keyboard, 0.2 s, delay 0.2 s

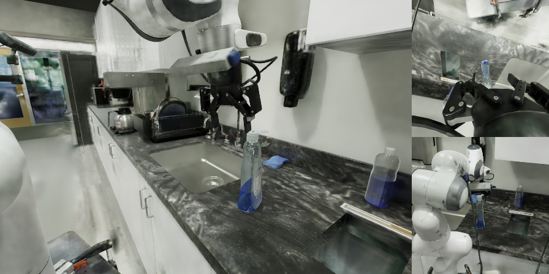R 61 110 453, 16 98 10, -75 5 66, 88. Camera 372, 0 27 96, 100 0 0

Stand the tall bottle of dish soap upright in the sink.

> d9 r3 w11 i3 l2
